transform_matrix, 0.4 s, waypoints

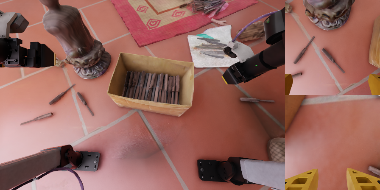R 326 -302 176, 22 11 -97, 48 -88 0, 30. L 278 346 301, 45 -1 -89, 2 -100 2, 93. Camera 57 1 559, 42 6 -90, 6 -100 -4
right matrix: 0.849 0.481 0.217 0.326 0.468 -0.876 0.114 -0.302 0.245 0.005 -0.970 0.176; gripper: 0.030
left matrix: 0.894 0.017 0.448 0.278 0.024 -1.000 -0.010 0.346 0.448 0.020 -0.894 0.301; gripper: 0.093

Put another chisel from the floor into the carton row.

right matrix: 0.542 0.828 0.145 0.317 0.793 -0.561 0.237 -0.428 0.278 -0.014 -0.961 0.121; gripper: 0.036
left matrix: 0.894 0.017 0.448 0.278 0.024 -1.000 -0.011 0.345 0.448 0.020 -0.894 0.301
